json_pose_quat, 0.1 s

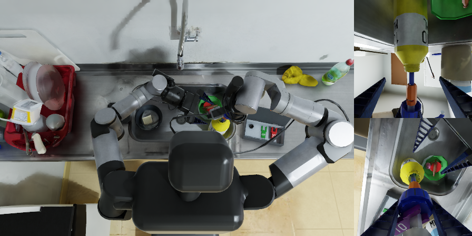R 323 -191 307, 9 8 -99, 94 32 11, 56. L 359 -118 209, -30 -84 -45, 94 -33 0, 102. Camera -18 29 1218, 33 0 -94, -1 -100 0
{"right": {"position": [0.323, -0.191, 0.307], "rotation": [0.014, 0.580, 0.812, 0.059], "gripper": 0.056}, "left": {"position": [0.359, -0.118, 0.209], "rotation": [0.303, 0.696, 0.491, -0.427], "gripper": 0.102}}

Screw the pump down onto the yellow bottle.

{"right": {"position": [0.325, -0.189, 0.301], "rotation": [0.012, 0.580, 0.813, 0.045], "gripper": 0.015}, "left": {"gripper": 0.103}}
